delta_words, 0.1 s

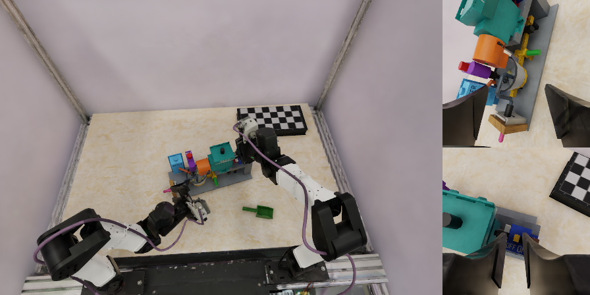R 72 812 543, -49 50 72, 83 2 56, 27. L -99 873 397, 61 22 76, 47 67 -58, 90. Camera 983, 0 83 56, 100 0 0

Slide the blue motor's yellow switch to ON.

R right 4 down 2 away 1 cw 1 tipright 1 close 1 L tipaway 0
